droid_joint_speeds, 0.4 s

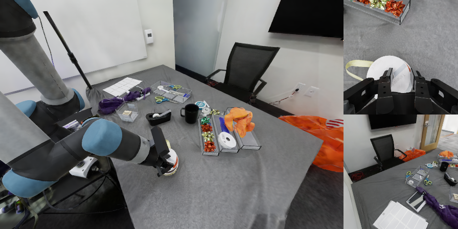R joints -252 -65 120 -162 -64 -52, 405 -457 91, 50 -10 -86, -27 -96 -4, 31. Camera 311 -657 537, 40 62 -67, 81 -58 -6

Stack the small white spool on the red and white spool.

[0.00, 0.01, 0.00, -0.01, 0.00, 0.01, 0.48]
